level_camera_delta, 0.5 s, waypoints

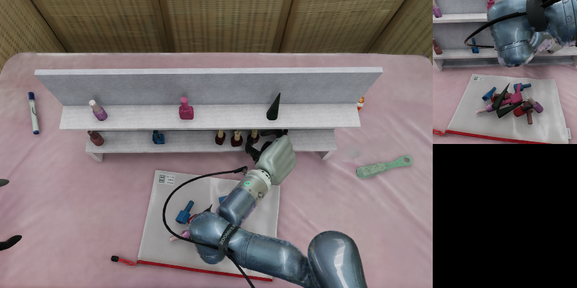R 99 723 297, -46 26 85, 88 1 48, 22, tips -27 96 110, -47 120 133, -43 80 86, -55 81 70, -70 83 57. L -403 629 100, 56 70 45, -11 -48 87, 101, tips 10 69 140, 18 160 137, 25 80 89, 38 82 73, 54 83 61. Camera 857, 0 93 36, 100 0 0

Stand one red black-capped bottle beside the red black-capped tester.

R533509423479468485508t500500500i500499500 L500500500500500500499
